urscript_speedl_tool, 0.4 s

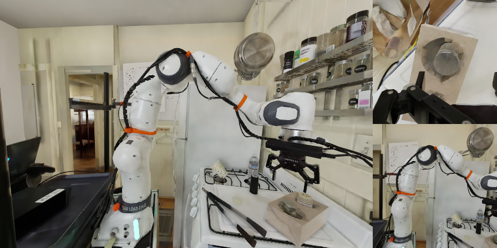R 399 254 432, -2 100 -2, -63 0 78, 87. Camera 483, 0 8 100, 100 -5 0

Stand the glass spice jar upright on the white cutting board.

speedl(in_tool([-0.009, -0.014, 0.021, 0.00, 0.00, -0.03]), a=5)
rq_move(0)
